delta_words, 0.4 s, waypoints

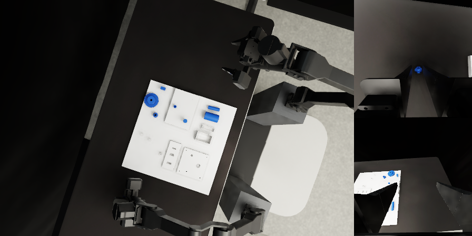R 172 908 237, -71 65 26, 36 2 93, 86. L -218 1179 -282, -53 85 7, 13 0 99, 23. Camera 1196, 0 100 4, 100 0 0

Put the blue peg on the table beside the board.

R right 0 tipaway 0 L right 6 up 34 away 5 tipaway 1 ccw 1 open 34
